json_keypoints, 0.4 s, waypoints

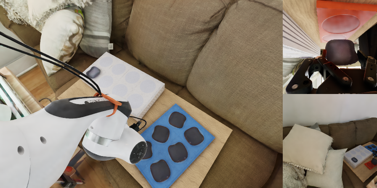R 269 -147 261, -5 84 -54, -100 -5 2, 74. Camera 278 -518 880, 30 42 -86, 70 -71 -11
{"arm": {"points": [274.4, -248.4, 325.6, 315.3, -145.2, 260.2, 221.8, -149.5, 262.0]}}

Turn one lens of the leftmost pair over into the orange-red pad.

{"arm": {"points": [277.5, -258.3, 293.4, 302.7, -159.0, 225.2, 248.3, -160.2, 225.1]}}
